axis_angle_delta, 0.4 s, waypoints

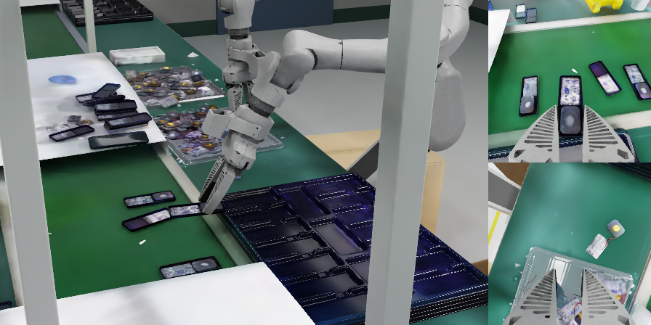R 414 -140 103, -4 7 -100, 94 34 -2, 49. L 676 302 93, 49 -6 -87, -14 -99 -1, 49. Camera 1126 1698 837, -33 -85 -40, -93 36 0

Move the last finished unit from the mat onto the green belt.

right position: 0.0 0.0 0.0; rotation: 0.20 -0.98 -0.04 0.1; gripper: 5.0
left position: 3.7 2.3 -1.8; rotation: -0.02 -0.03 1.00 6.6; gripper: 3.9
